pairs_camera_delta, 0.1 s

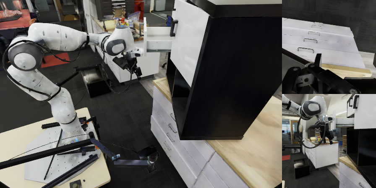R -35 -118 1040, 19 71 68, -55 -50 67, 88. Camera 843, 2 -77 -64

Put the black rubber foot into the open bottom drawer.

position x=+5 y=+19 z=+2 rotation rx=-0.5 ry=-0.9 rz=+0.9
